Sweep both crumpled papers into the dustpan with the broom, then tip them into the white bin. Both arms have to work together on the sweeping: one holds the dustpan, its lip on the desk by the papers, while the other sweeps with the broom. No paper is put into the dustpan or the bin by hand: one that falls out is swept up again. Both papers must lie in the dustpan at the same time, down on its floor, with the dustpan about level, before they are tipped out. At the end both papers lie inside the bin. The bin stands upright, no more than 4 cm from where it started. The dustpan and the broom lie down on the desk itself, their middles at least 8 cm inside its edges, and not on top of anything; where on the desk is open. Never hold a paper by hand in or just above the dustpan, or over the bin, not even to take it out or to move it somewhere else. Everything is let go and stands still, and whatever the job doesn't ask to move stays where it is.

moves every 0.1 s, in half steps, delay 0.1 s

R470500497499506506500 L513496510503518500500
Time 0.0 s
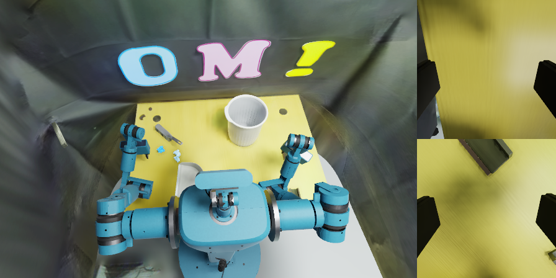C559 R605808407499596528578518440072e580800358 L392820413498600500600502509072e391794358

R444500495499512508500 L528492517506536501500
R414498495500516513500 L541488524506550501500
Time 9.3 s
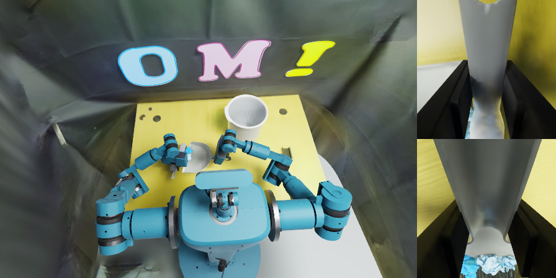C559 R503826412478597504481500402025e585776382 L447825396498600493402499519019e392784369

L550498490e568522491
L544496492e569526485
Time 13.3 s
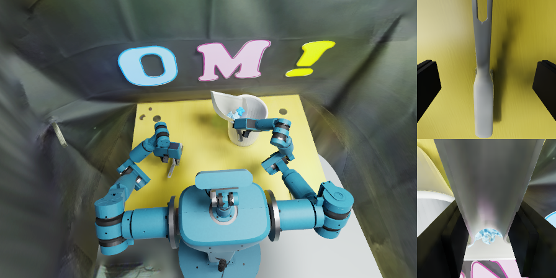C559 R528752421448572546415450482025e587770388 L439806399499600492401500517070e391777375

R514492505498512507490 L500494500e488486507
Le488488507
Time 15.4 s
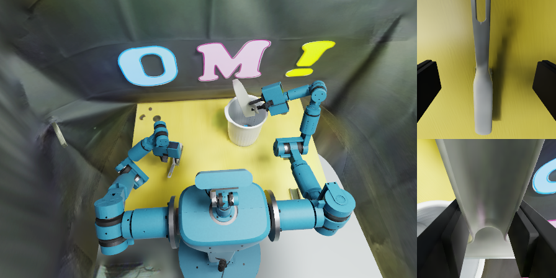C559 R546736440412548506461422550025e605761395 L438804399499600492401500517070e389775376

R525498536475508514490
R519498528480506510490
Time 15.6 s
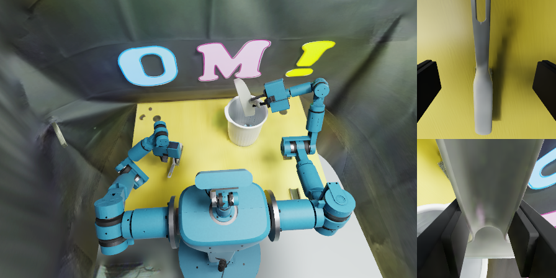C559 R548735445409542504468426559025e613760395 L438804399499600492401500517070e389775376

R512500516489502506490
R509506506
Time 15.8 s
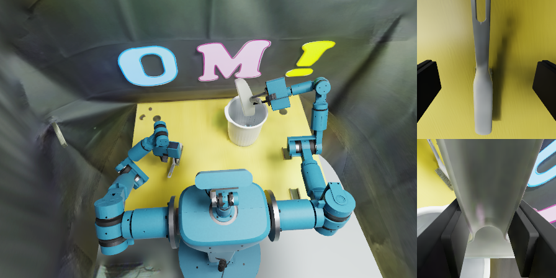C559 R549735447408539503472429564025e620759394 L438804399499600492401500517070e389775376

Re490502500
Re486504501
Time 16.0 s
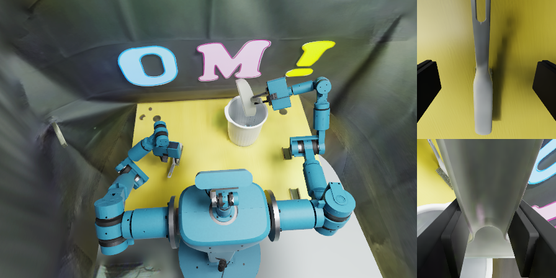C559 R550735448408539502472429565025e622759394 L438804399499600492401500517070e389775376

Re484504502
Re484504502
R498494474513500498490
R493488448526500495490
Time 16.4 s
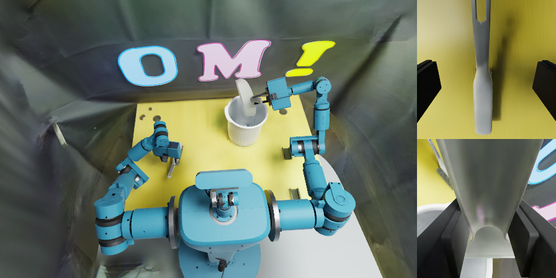C559 R550735446408539503471428563025e622759393 L438804399499600492401500517070e389775376

R490482424537498492490
R488478408546498491490
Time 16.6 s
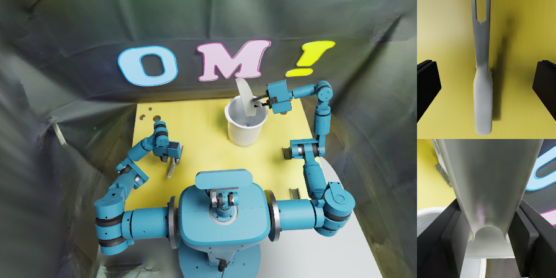C559 R549733440409541508469421554025e623763392 L438804399499600492401500517070e389775376

R488480404548498491490
R486482405546496491490
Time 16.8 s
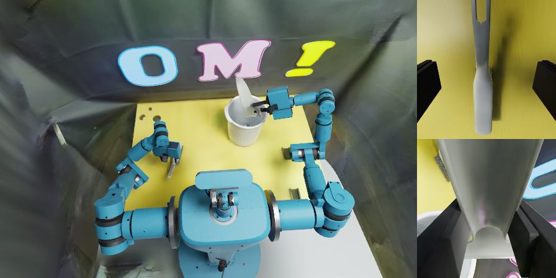C559 R547730429410542515466414538025e624766390 L438804399499600492401500517070e389775376

R475496414543490487490e480514497
R465510424544484485490e468510501
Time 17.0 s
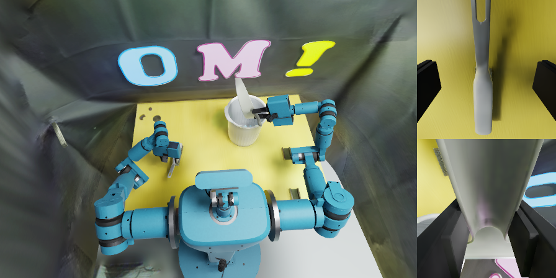C559 R545729419412543520462410522025e624768388 L438804399499600492401500517070e389775376

R451532442536476481490
R444550459530472477490
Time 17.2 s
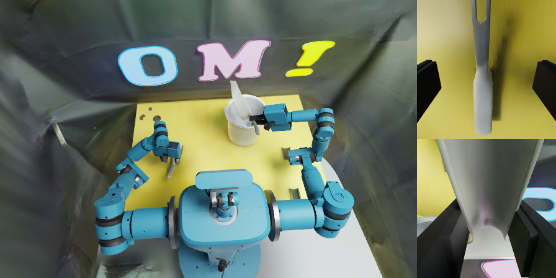C559 R541731412413545521455411505025e620769388 L438804399499600492401500517070e389775376

R437560473523468475490
R433568481519466473490
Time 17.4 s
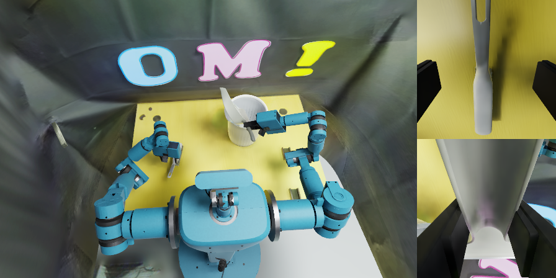C559 R535737408416551516447416489025e617770389 L438804399499600492401500517070e389775376

R434574482519466473490e434508500
R440574483521466474490e429512496
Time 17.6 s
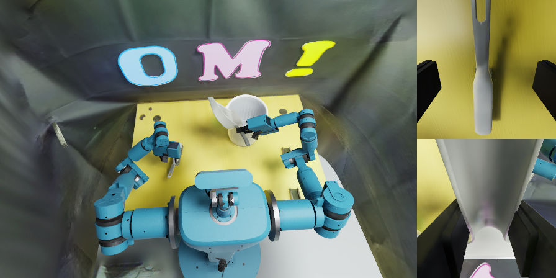C559 R528744406420559510441423475025e611770389 L438804399499600492401500517070e389775376

R446578481519464473490
R451584482519464473490
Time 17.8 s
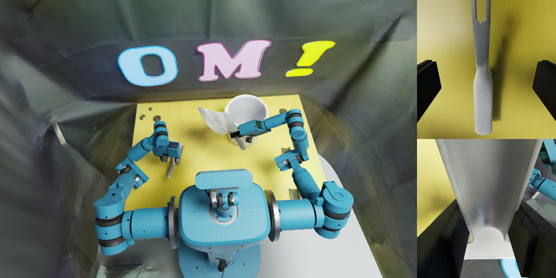C559 R521753404425566505438432461025e605771389 L438804399499600492401500517070e389775376

R462588486519466473490
R469594486521468471490e456518485
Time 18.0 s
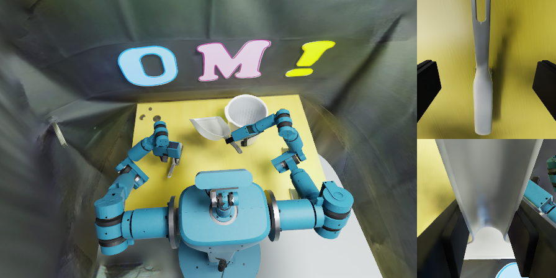C559 R517762403432574501437443447025e601772388 L438804399499600492401500517070e389775376

R476598488521466471490e457524480
R479602486519466473490
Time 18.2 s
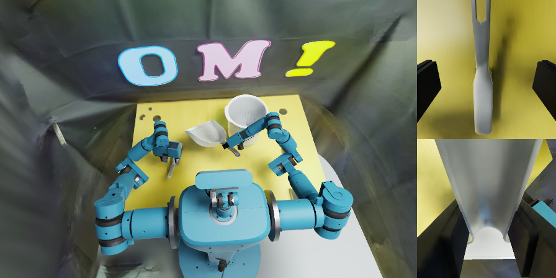C559 R514772402441581500440455434025e597773386 L438804399499600492401500517070e389775376

R490606487519468473490
R497610490519466473490
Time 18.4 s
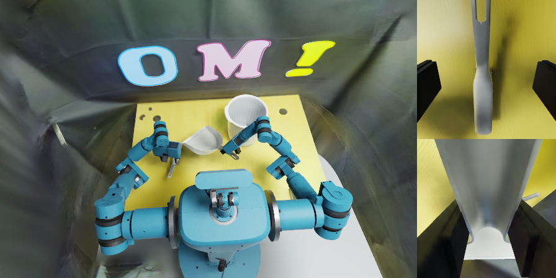C559 R512784401450586499445467423025e595775385 L438804399499600492401500517070e389775376

R500612490519466473490
R503614490519468473490e485532471
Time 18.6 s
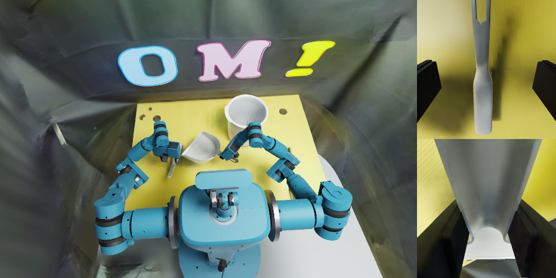C559 R511796400459591500453479414025e594778383 L438804399499600492401500517070e389775376

R504610492518470474490e484532469
R500604490516470475490
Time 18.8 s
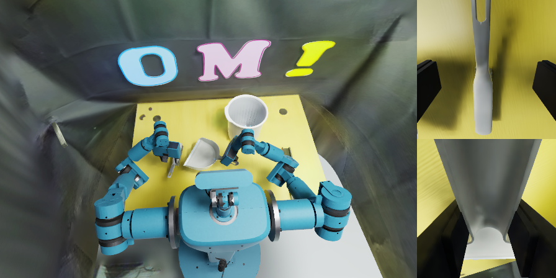C559 R512808400469595503462491408025e593781380 L438804399499600492401500517070e389775376

R502578493509482486490
R501552494502496496490
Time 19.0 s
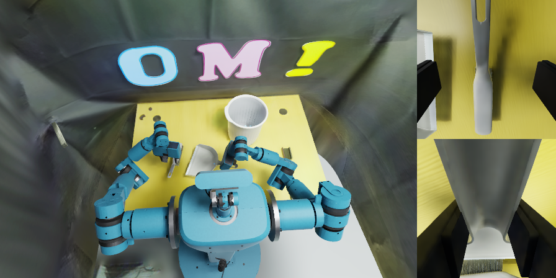C559 R512818398475597506471498404025e592783378 L438804399499600492401500517070e389775376

R502536499
R502526499
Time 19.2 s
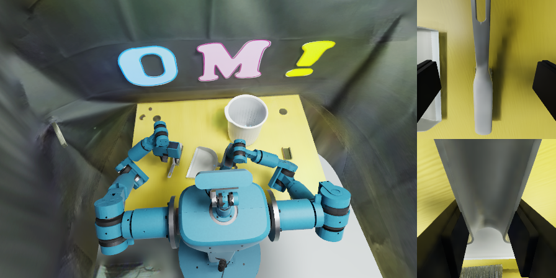C559 R512823398476597506472499404025e593785376 L438804399499600492401500517070e389775376

R502514499
R502504499
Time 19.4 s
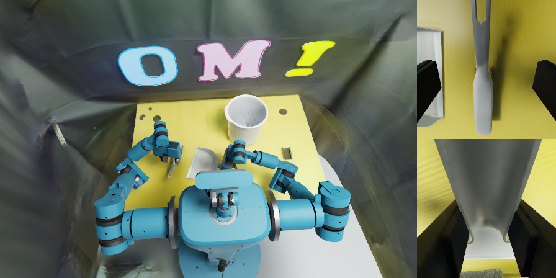C559 R512825398476597506472499404025e594786375 L438804399499600492401500517070e389775376

hold
hold
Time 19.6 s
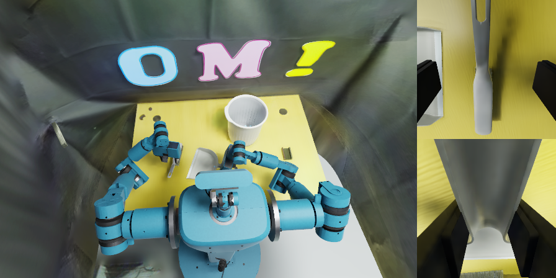C559 R512826398476597506472499404025e594786375 L438804399499600492401500517070e389775376

R500500500500500500533
R500500500502500499533
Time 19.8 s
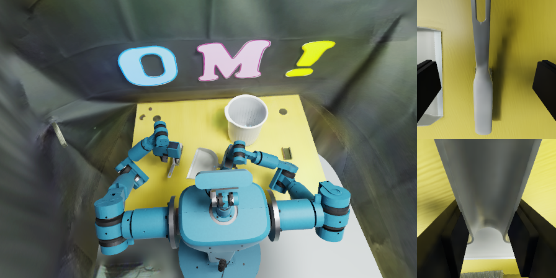C559 R512826398476597506472499404028e594786375 L438804399499600492401500517070e389775376

R500498500502500499525
R500498500500498500510
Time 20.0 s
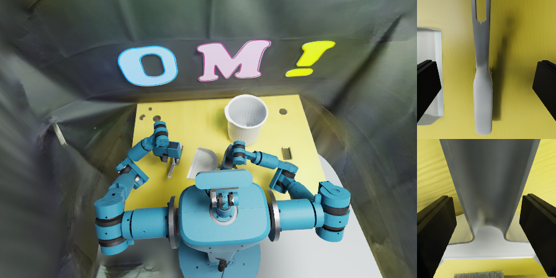C559 R512826398477597507472500404052e594786375 L438804399499600492401500517070e389775376

R501498502
R503496500
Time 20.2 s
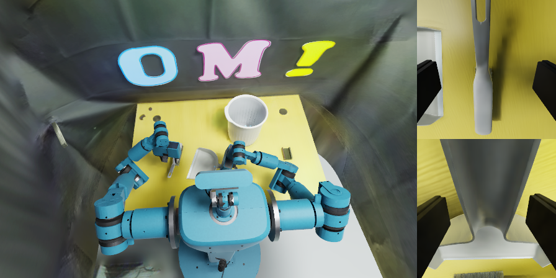C559 R512826398477597506472500404057e594786375 L438804399499600492401500517070e389775376

R508464497500500500508
R514432495500500500508e498472527
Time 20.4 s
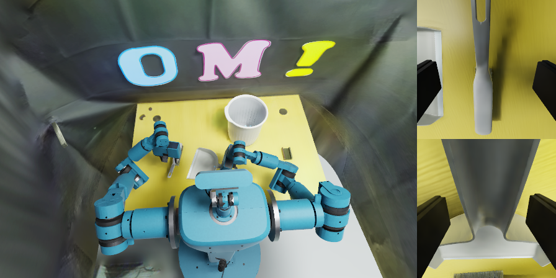C559 R513824398477597506472500404059e594785376 L438804399499600492401500517070e389775376

R516430498502500499509
R514438499503500500507
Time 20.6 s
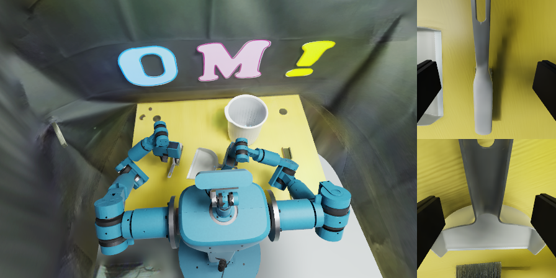C559 R515817398477597506472499404067e594782379 L438804399499600492401500517070e389775376

R504466499
R500492500
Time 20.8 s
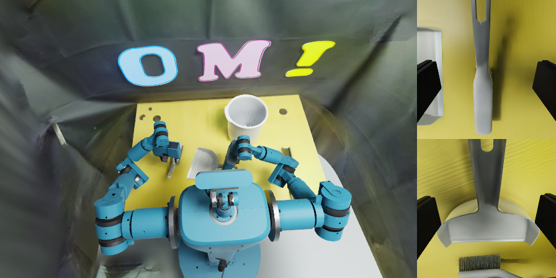C559 R516811398477597507472500404071e594780380 L438804399499600492401500517070e389775376

hold
hold
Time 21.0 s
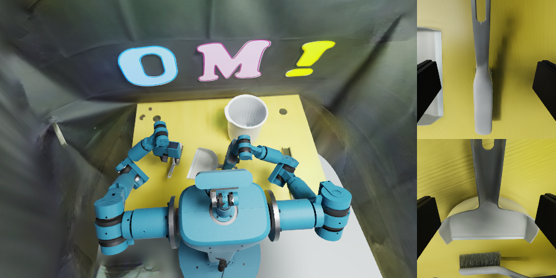C559 R516810398476597507472501404071e593780381 L438804399499600492401500517070e389775376

hold
hold
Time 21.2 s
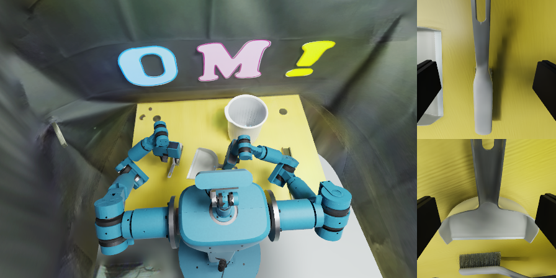C559 R516810398476597507472501404071e593780381 L438804399499600492401500517070e389775376

hold
hold
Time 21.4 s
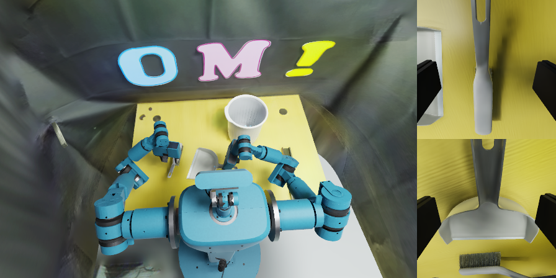C559 R516810398476597507472500404071e593780381 L438804399499600492401500517070e389775376

hold
hold
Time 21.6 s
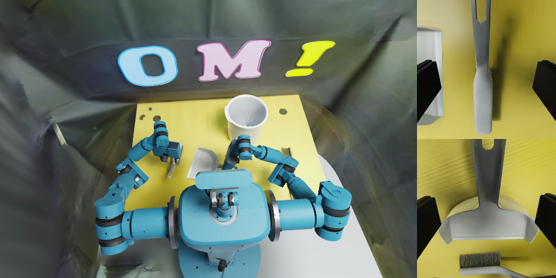C559 R516811398477597507472501404071e593780381 L438804399499600492401500517070e389775376

hold
hold
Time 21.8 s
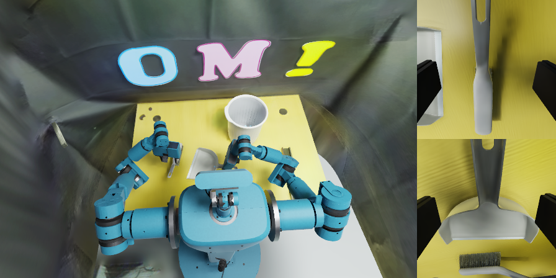C559 R516811398477597507472501404071e593780381 L438804399499600492401500517070e389775376

hold
hold
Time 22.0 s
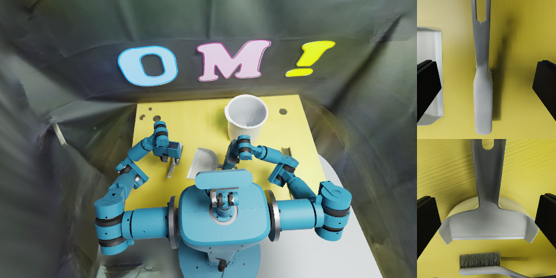C559 R516811398477597507472501404071e593780381 L438804399499600492401500517070e389775376

done
